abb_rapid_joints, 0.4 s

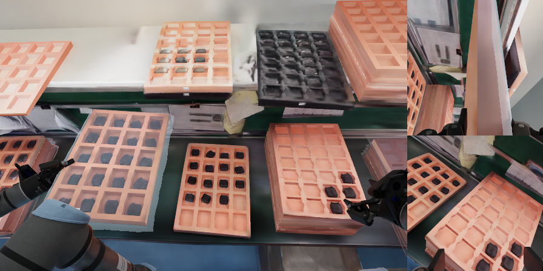R joints -87 -48 -115 -63 98 -34, 347 -381 478, 68 18 -71, 52 -80 30, 88. L joints -21 -112 -82 -167 29 86, 493 552 368, 64 -77 0, 6 5 100, 41. Camera -4 1 1138, 64 7 -76, 5 -100 -5
T_ROB_R: MoveAbsJ [-87.0,-47.5,-114.7,-63.4,98.5,-33.8], vmax, fine, tool0;
T_ROB_R: g_MoveTo 87.6;
T_ROB_L: MoveAbsJ [-21.3,-111.6,-81.7,-167.0,28.7,85.8], vmax, fine, tool0;
T_ROB_L: g_MoveTo 41.1;

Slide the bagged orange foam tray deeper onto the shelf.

T_ROB_R: g_MoveTo 87.3;
T_ROB_L: MoveAbsJ [-20.6,-114.6,-74.7,-171.1,28.4,85.8], vmax, fine, tool0;
T_ROB_L: g_MoveTo 2.1;
